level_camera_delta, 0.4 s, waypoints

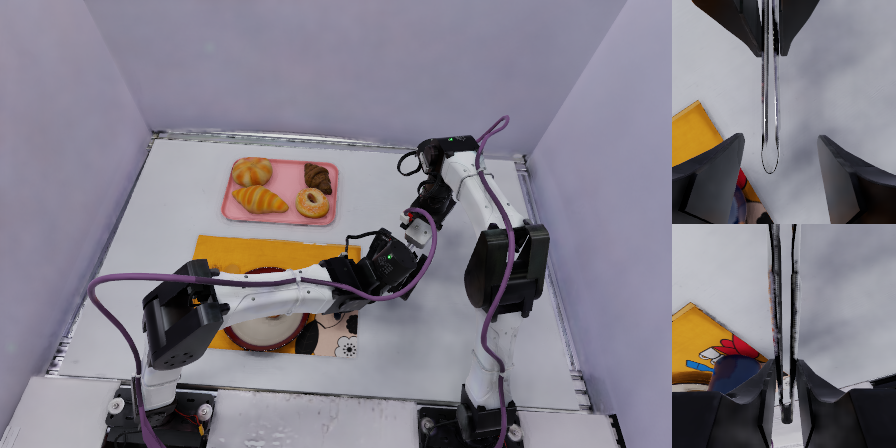R 202 756 476, 0 100 -1, 80 -1 -60, 14. L 152 745 398, 52 54 67, 78 1 -62, 58. Camera 879, 2 83 56, 100 -3 0

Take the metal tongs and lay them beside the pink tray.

R500500500500500500486 L509499524502497497499
